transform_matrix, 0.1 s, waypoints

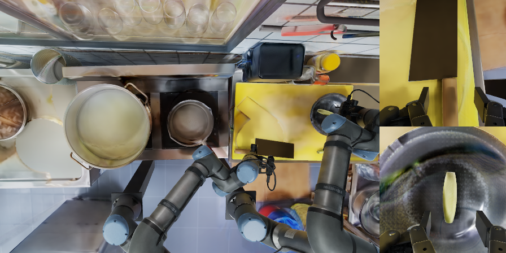R 503 -726 108, 0 0 -100, 97 -26 0, 55. L 301 -345 84, -3 -38 -93, -100 9 -1, 57. Camera 594 3 1173, -14 -3 -99, 0 -100 3
right matrix: 0.259 0.966 0.002 0.503 0.966 -0.259 -0.002 -0.726 -0.002 0.002 -1.000 0.108; gripper: 0.055
left matrix: -0.085 -0.996 -0.026 0.301 -0.922 0.089 -0.377 -0.345 0.378 -0.008 -0.926 0.084; gripper: 0.057

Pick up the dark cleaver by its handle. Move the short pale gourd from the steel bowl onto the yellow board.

right matrix: 0.264 0.965 0.003 0.503 0.965 -0.264 0.005 -0.724 0.006 0.001 -1.000 0.081
left matrix: -0.071 -0.997 -0.028 0.302 -0.922 0.076 -0.379 -0.345 0.380 -0.001 -0.925 0.060
